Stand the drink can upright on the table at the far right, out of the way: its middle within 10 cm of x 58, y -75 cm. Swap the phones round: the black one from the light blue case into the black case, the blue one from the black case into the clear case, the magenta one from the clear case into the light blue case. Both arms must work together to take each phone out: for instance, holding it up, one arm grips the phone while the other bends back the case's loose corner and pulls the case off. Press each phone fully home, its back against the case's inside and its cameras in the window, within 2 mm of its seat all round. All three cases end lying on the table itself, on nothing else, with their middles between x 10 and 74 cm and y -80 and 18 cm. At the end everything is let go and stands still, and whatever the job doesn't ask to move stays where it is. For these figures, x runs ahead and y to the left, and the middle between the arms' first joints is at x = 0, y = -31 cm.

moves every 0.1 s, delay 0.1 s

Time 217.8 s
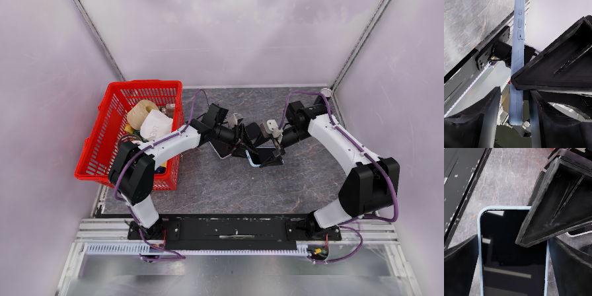C561 R528663332412540475472499596075 L529664336588545488546412512029

hold
hold
L499500499500501500472
L499500499500501500472
L499500499500501500484
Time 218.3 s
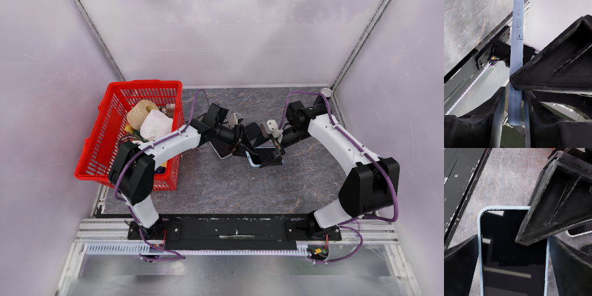C561 R528663332412540475472499596075 L529664336589545488546412512014

L499501500500500500491
L499501500499500500491
L499501500499500500491
R498504499501503500506
R496507499503505500500
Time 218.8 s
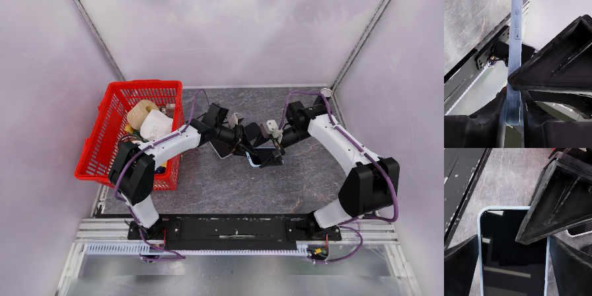C561 R528663332412540475472499596075 L529664336588545488546412512010

R496507500504506500500
R495505502508508501500 L500495500
R494505505511510501500 L500493502
R494506506512510501500 L501493503
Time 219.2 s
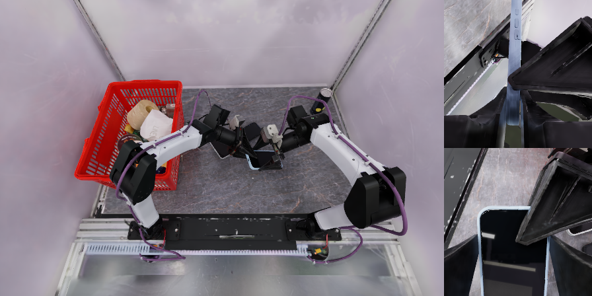C561 R528666330410539480477496597076 L529666334587547485548413511010

R494505508515510501490 L501492505500497498491
R493505510518511502490 L501492506500497498491
R494503512520510502490 L501492507500497498491
R496500513521510502490 L501491507500497498491
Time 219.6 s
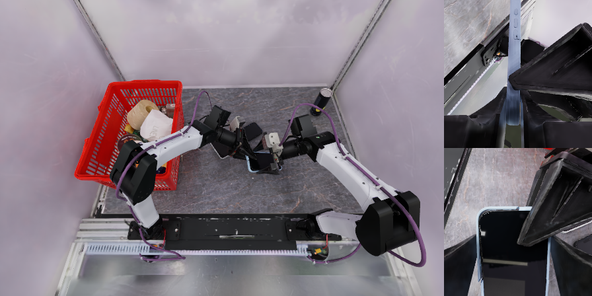C561 R527667329408538493486484598078 L529667333587547484549413510010

R497498513516507501491 L501491507500497498491
R496498511511505501490 L500492505
R496498510507503500490 L499494504
R496499508504502500490 L499496502
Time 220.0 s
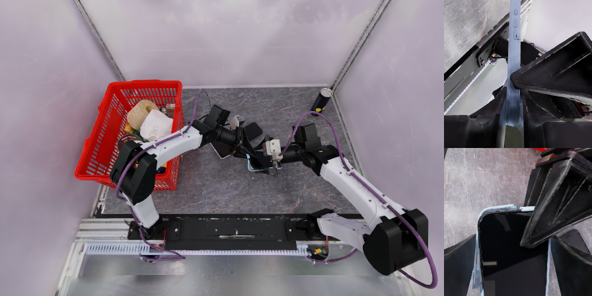C561 R527667330407537504493472596079 L530666334588546485547413513010

R497499507504501500490 L499496501
R497499506504501500490 L500496501
R498499506504501500490 L500497501
R498500505503501500490 L501497500
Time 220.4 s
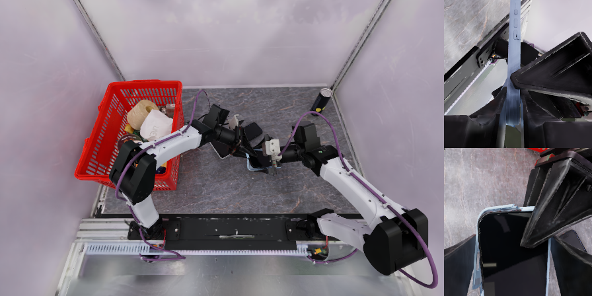C561 R527667331407537505493470595079 L529665335588545486547413513010

R499500504 L501497499
R500499503 L502497498
R500499502 L502497498
R500499502 L502498498
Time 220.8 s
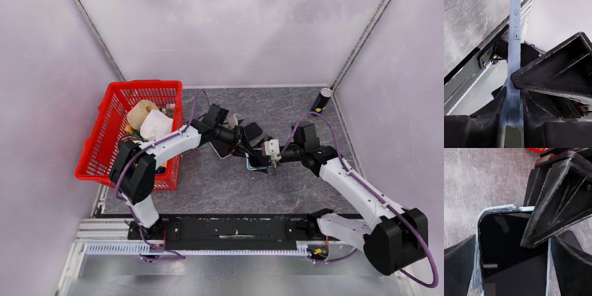C561 R526667331407537506493469595079 L529665335588545487547412512010

L502498498
L502498498
L502498498
L502498498
L502498498
L502498498
L501498499
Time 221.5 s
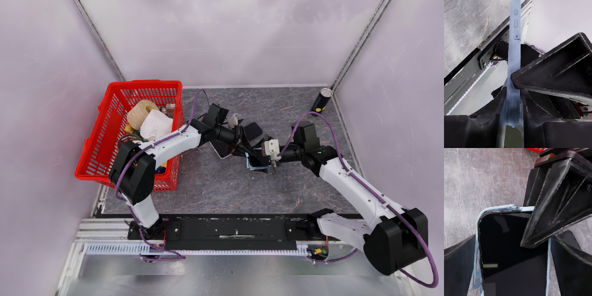C561 R526667332407537506494468595079 L529665335588546487547413512010

L501499499
L500498499500500499539
L499498499500500499539
L489498500501499499533
R499499494498498501490 L479506500503499501500
R499499494497498501490 L468512499502497502500
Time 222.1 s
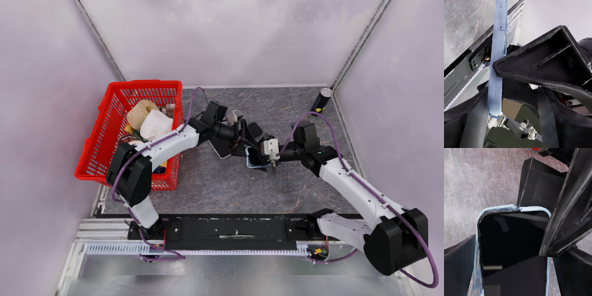C561 R526667334408538509495465594079 L529660336590543490544411513049

R501502493496498500490 L460510499502495502500
R502503495496499500490 L455507501503494502500
R502503497496500500490 L456508500503494502500
R503503498497509498490 L468514490506492502476
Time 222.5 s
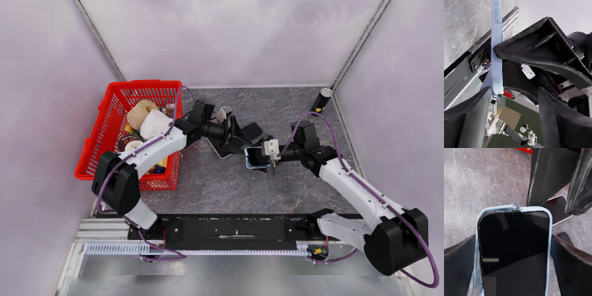C561 R526666332407536506493467594079 L520654338592540500540409511050

R502500501499517498490 L478525479508490503476
R503495505503525497490 L488537471508489505483
R501485512507529498490 L493541475510486506500
R502480521510532499490 L496540480511484507500
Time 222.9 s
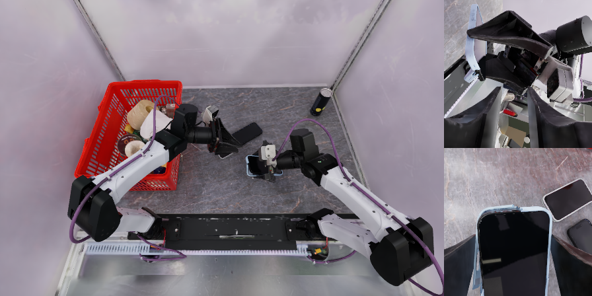C561 R526671326411543512501476597079 L514647332594532514532405503026

R503481526509535499490 L495541484512481507500
R505484527508529501490 L494542487513480508500
R505483526508522502490 L493544490513479509500
R505481526509515504490 L494547499508482511500
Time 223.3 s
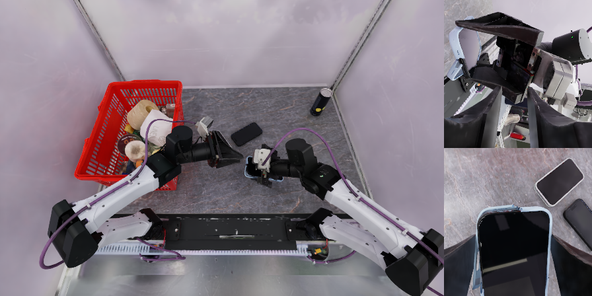C561 R526671326418549530519474595079 L514644321593522530525404492026

R502479523510511505490 L494550504507483512500
R499478520511507506490 L494553506506483514500
R498478519511506506490 L493557503506484515500
R497478517511504506490 L493555501505487516500
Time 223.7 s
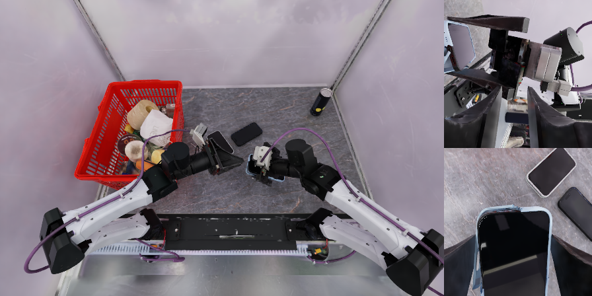C561 R528672328421550537527474593079 L514642318589514542522403486026

R497480513509503505490 L495554508503489516500
R497484510507502504490 L498558515501491518500
R498489507505501503490 L501563516499493520500
R498492504503500502490 L503565514498495522500
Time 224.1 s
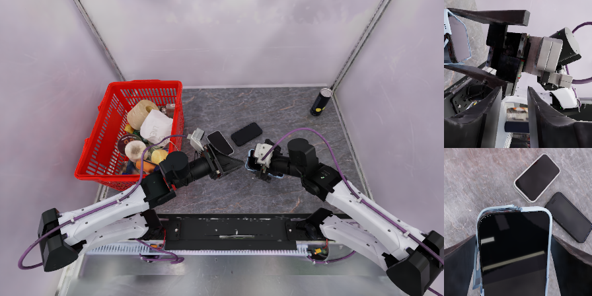C561 R528668331421545542531468590079 L514640316587510548520403484026

R498496502 L503563512498497521500
R499498500 L501558510498497520500
L499553508499498518500
L498549506500498517500
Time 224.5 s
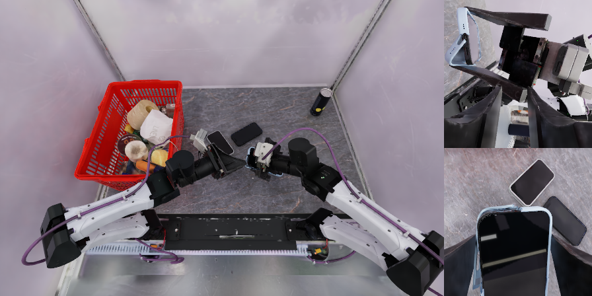C561 R527666332421542544531467589079 L516645318586514550524404486026

L498548506500498517500
L498548506500498517500
L498548506500498517500
L497545505500498516500
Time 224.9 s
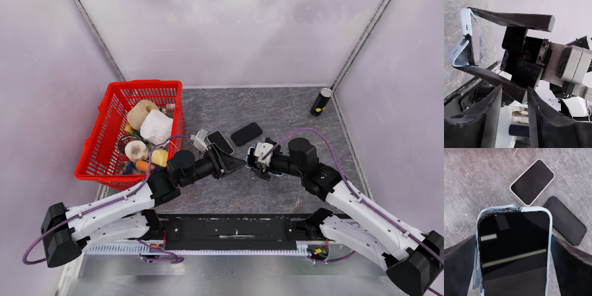C561 R527666332421542544531467589079 L516646319585516550526404487026

L495537502501499514500
L495528500501500510500
L496518499501500507500
L498510499501501504500
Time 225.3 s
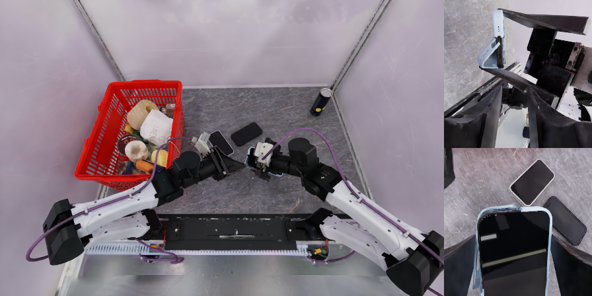C561 R527666332421542544531467589079 L515655320582525552536408488026

L500503499
hold
hold
L501498499
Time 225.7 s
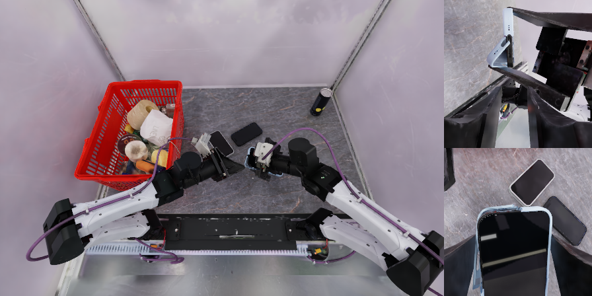C561 R527667332421542544531467589079 L515657320581527552539409486026

L501498499
hold
hold
hold
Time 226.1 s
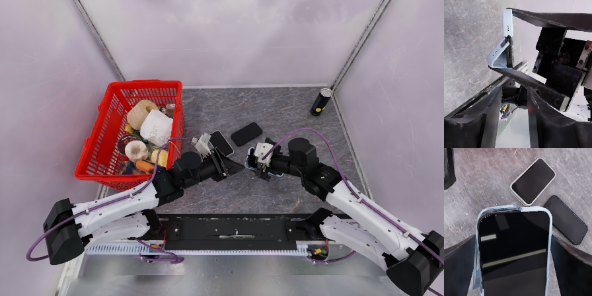C561 R527667332421543543531467589079 L515657320581527552539409486026

hold
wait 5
L502500502499500500500
L505502503498500500500
L506503504
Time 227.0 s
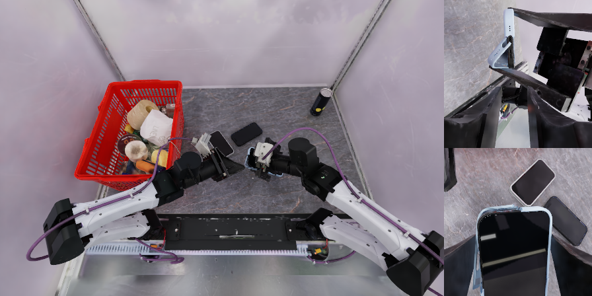C561 R527666332421543543531467589079 L515658320581528552540409487026

L507501503498500500500
L508496504
L509493504499500499500
L508490504
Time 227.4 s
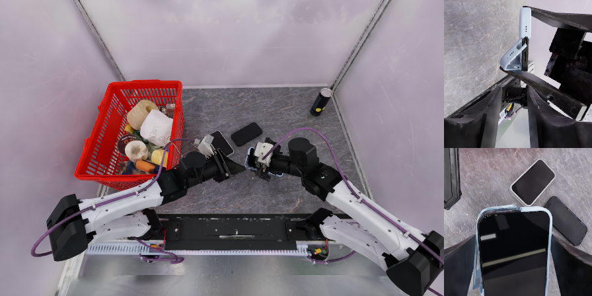C561 R527666332421543543531467589079 L516662321580533551543410491026

L506485503501500497500
L504484503502500497500
L503485503502500497500
L503485502502500497500
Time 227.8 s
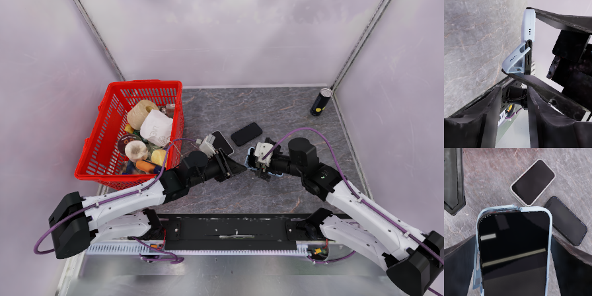C561 R527666332421543543531467589079 L517663321579534551544410492026

L503485502502500497500
L503487501502500497500
L501492501
L500496500
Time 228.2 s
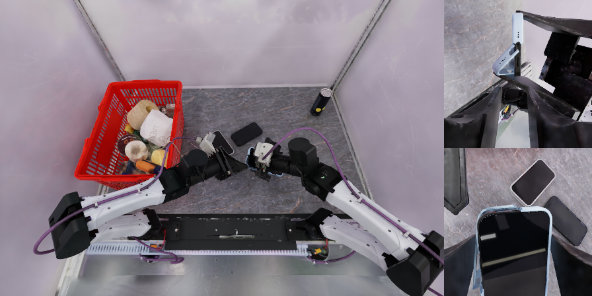C561 R527666332421543543531467589079 L518660322580532551542410490026

L500497501
L500497500
L500497500
L500497500
L500498500
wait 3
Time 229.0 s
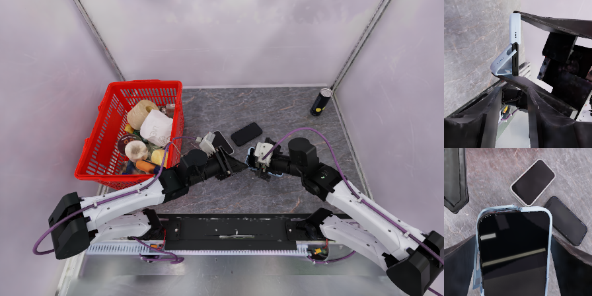C561 R527666332421543543531467589079 L518659322580531551541409490026

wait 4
L503502502499500501500
L506503504
L509504507499500502500
L511507508498500503500
L511508508498500504500
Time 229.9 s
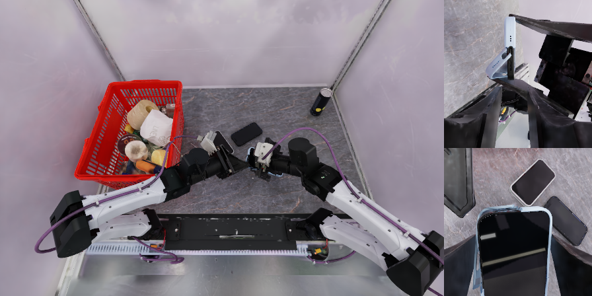C561 R527666332421543543531467589079 L519659323580531551541409490026

L510508507498500503500
L508507506498500503500
L507509505498500503500
L508508506498500503500
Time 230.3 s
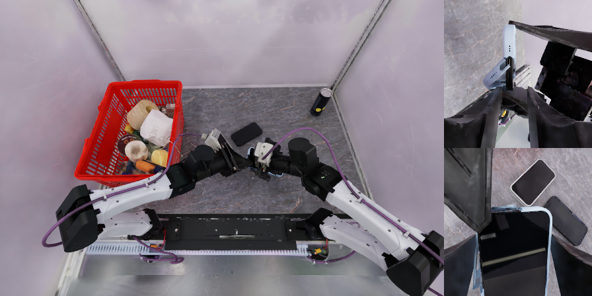C561 R527666332421543543531467589079 L522659325580533551543410491026

L508509506498500503500
L506508505498500503500
L503507503
L501506501
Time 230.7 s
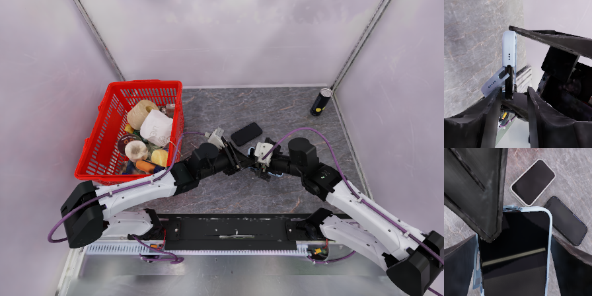C561 R527666332421543543531467589079 L524660326579534551544410492026

L501506501
L501507500
L500507500
L500506500
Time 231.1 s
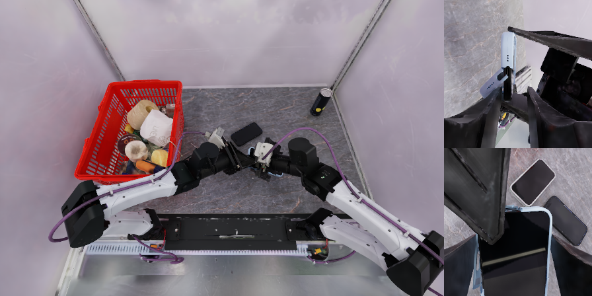C561 R527667332421543543531467589079 L525660326579534550544410492026

L499505500
L499505499
L499505499
L499505499
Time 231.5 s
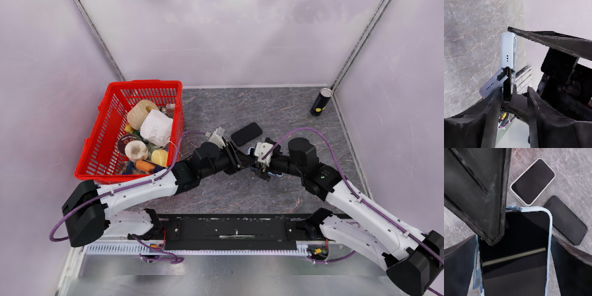C561 R527667332421543543531467589079 L525660326579535550544411492025

L499505499
L499505499
L499504499
L499504499
L499504499
L499503499
L499503500
L499503500
L499503500
L499503500
L499503500
L499502500
L499502500
L499502500
L499502500
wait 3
L500501499500500500490
L500501499501500500490
L500500500501500500492
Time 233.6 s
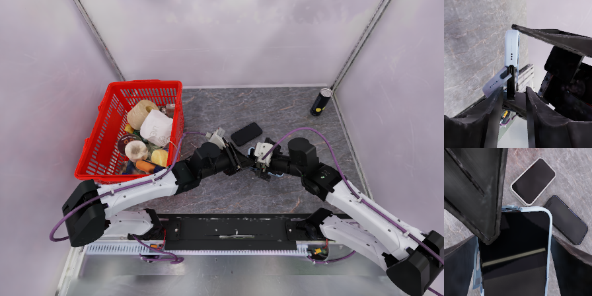C561 R527667332421543543531467589079 L525662326579537549546411493019

L501496502
L501495502
L501496501
L501496501502500498486
L501496502502500498486
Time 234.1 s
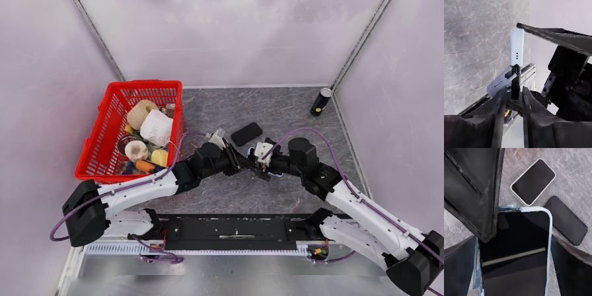C561 R527667332421543543531467589079 L525662326579537549546411494011

L500497502501500499493
L500498501501500499493
L501498500501500499493
R500502501503502499490 L501498500
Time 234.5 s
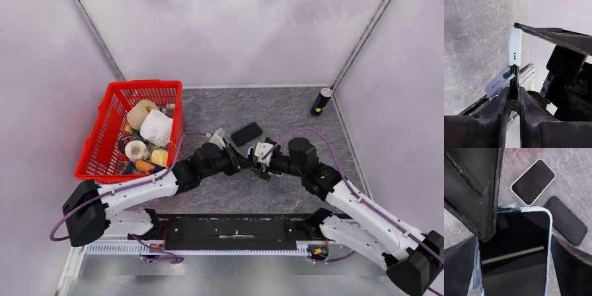C561 R527666332421543543531467589079 L525662326579537549546411493008

R500503501505503498490 L500498500
R500504502508504498490 L500498501
R500506503509505497490
R499508503509506497490
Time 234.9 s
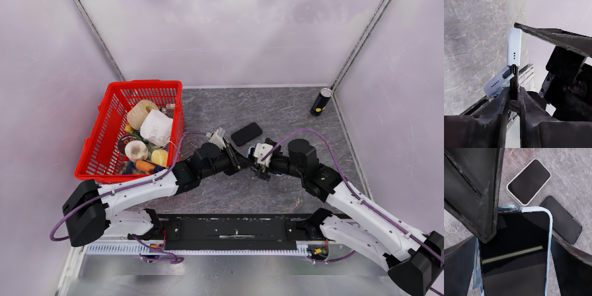C561 R527666332422542547532463587079 L525661326580535549545411491008

R499509503510506497490
R499509505510505497490
R499509505509505497490
R499508506507503498490
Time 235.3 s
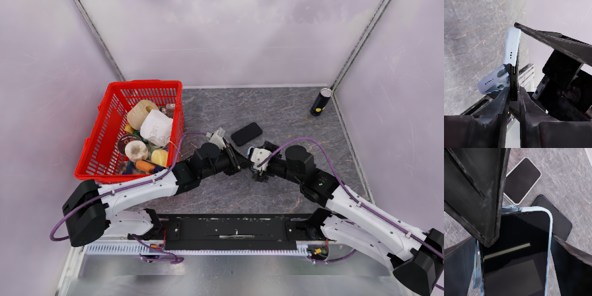C561 R527667333425540553535455582079 L525662326580535549545411491008

R500509507505503498490
R500510508502501499490
R500512509500500499490
R500514509497499500490
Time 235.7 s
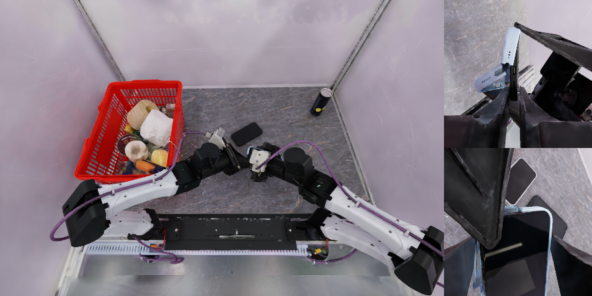C561 R526667334426538555536452580079 L525662326579535550545411492008

R500516508496498500490 L500500498
R501517507495498500490 L501499497
R503516505496499499490 L501499497
R502516501496499498490 L501498497
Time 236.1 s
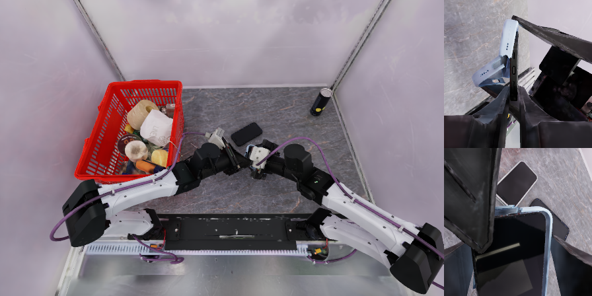C561 R526668336424537553535455582079 L524662327578536551546412493008

R502515500497500498490 L502497497
R502516500497500497490 L502497497
R502515500497500497490 L502497497
R502515500497500497490 L501497498
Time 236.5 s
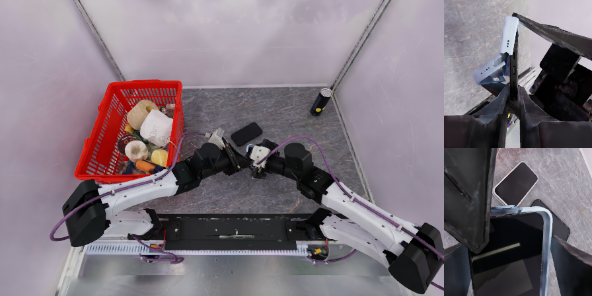C561 R526668336423537553535455582079 L524662327578537551546412493008

R502515499497500498490 L501497499
R503513499497501498490 L502496499
R503511498498501498490 L502495499
R503509498498501498490 L502495501
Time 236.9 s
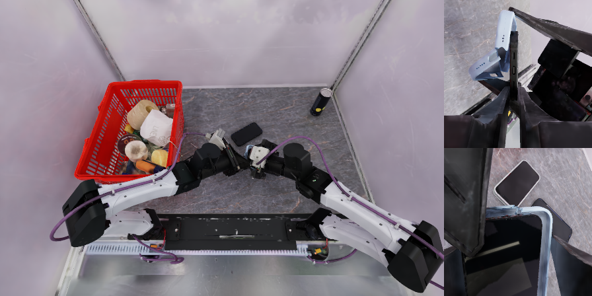C561 R525670337423537552535456583079 L524663326579538549547412493008

R503509498497501498490 L500495503
R503507499498501498490 L500495504
R503506499 L500495504
R502505499 L500495504
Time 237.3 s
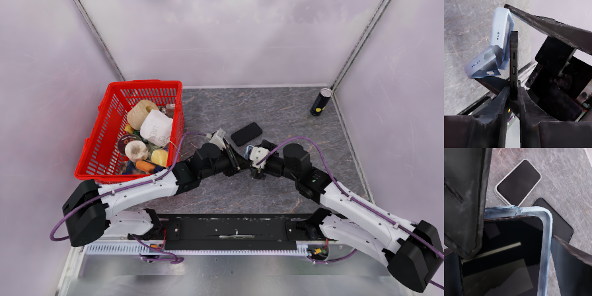C561 R526671336423538552534456583079 L525663325579538548546412493008

R502505499 L500496505
R502503499 L500495504
R502503499 L500496504
R502503499 L500497502
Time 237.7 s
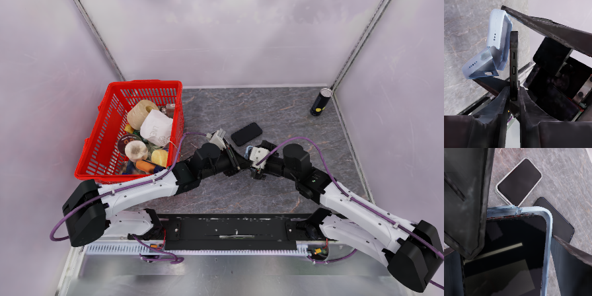C561 R526671336424539552534456583079 L525662325579537548546411493008

R501502499 L500498502
hold
hold
hold
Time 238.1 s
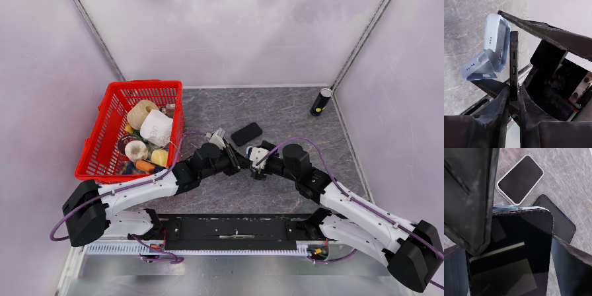C561 R526672336424540552534457583079 L525662326579536549545411492008

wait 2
R508503499
R517508498
R530513496
R536515494
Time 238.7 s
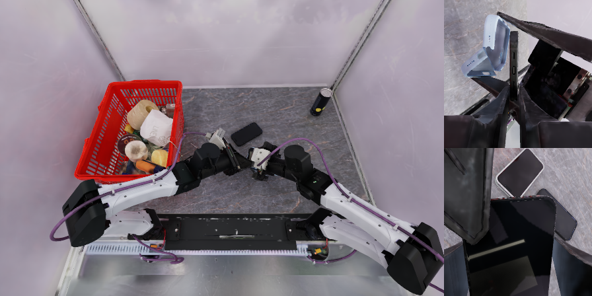C561 R530675336426541553536457583079 L525662326579536549545411492008

R532513492500497501490
R529515489500494501490
R528517488499493501490
R527519487499493501490
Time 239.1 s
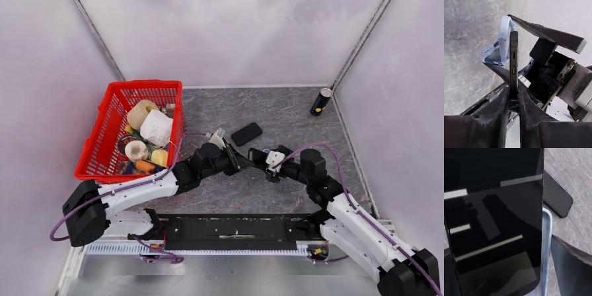C561 R543679336428540557539456581079 L525662326579536549545411492008

R528518486499492501490
R527517486498491501490
R520513487498490501490
R516506491494489500490
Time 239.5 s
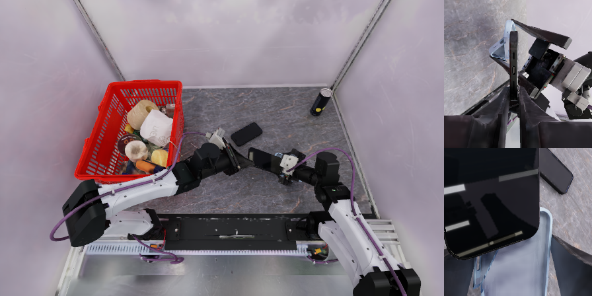C561 R556685336430542559541456580079 L525662326579536550545411492008

R512499494490488498490
R516493501486490497490 L499508496499494498493
R519486506487491496490 L499515493498488495494
R519490504486491495490 L498522490497482492493
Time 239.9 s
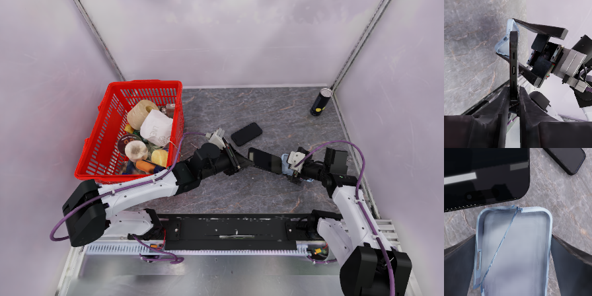C561 R564688336431552550536464586079 L525663326578536551545411493008

R520496502484491495490 L497521491497478490494
R522502502483492494490 L497515497498475488493
R526508503481494493490 L496511503498472486494
R529515503481495492490 L496506508499477488494
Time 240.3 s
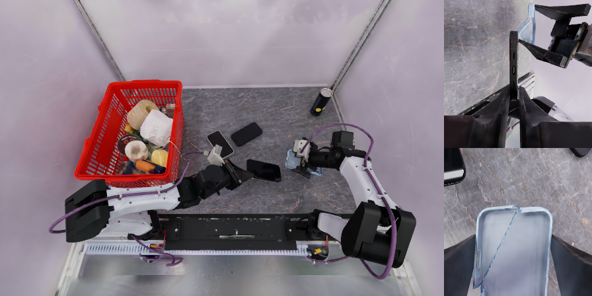C561 R571688341432564537528476593079 L525671318572534560541409502008

R531519504480496491490 L495503511499483492494
R531524504481496491490 L495498513500488494494
R529524504482497492490 L495497512500492496493
R522518501486498494490 L496501508500494498494
